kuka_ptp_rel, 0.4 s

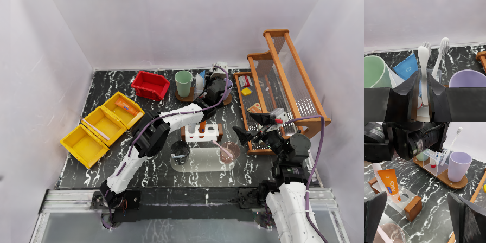R joints -6 27 16 15 -43 4, 245 -214 227, 80 60 5, 60 -80 -1, 90. L joints -51 139 112 24 -52 4, 508 -107 190, 100 1 -3, 1 -100 -10, 7. Camera -123 11 849, 51 2 -86, 0 -100 -2

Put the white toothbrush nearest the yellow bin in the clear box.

R: GRIP(90.0)
L: PTP_REL {A1 0.07, A2 -0.15, A3 -0.02, A4 -0.51, A5 0.39, A6 -0.42}
L: GRIP(0.0)
